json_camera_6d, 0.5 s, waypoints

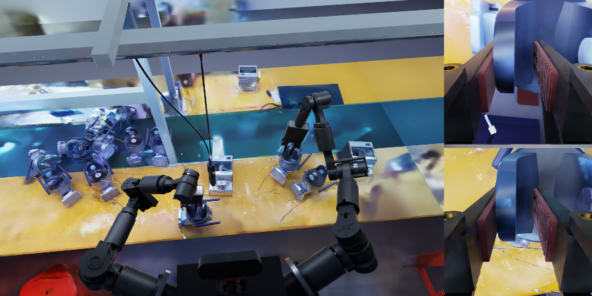R 347 18 1386, -3 57 82, 98 19 -9, 26. L -143 283 1225, -9 52 85, 99 -3 13, 28. Camera 1350, -2 -56 -83
{"right": {"position": [0.347, 0.018, 1.386], "rotation": [0.206, -0.796, 0.569, 0.978, 0.188, -0.091], "gripper": 0.026}, "left": {"position": [-0.143, 0.283, 1.225], "rotation": [-0.099, -0.851, 0.516, 0.991, -0.035, 0.132], "gripper": 0.028}}

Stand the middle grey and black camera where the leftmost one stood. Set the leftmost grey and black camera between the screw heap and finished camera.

{"right": {"position": [0.226, 0.038, 1.348], "rotation": [0.125, -0.807, 0.577, 0.992, 0.122, -0.043], "gripper": 0.000}, "left": {"position": [-0.250, 0.225, 1.239], "rotation": [-0.014, -0.856, 0.517, 0.996, 0.033, 0.082], "gripper": 0.000}}
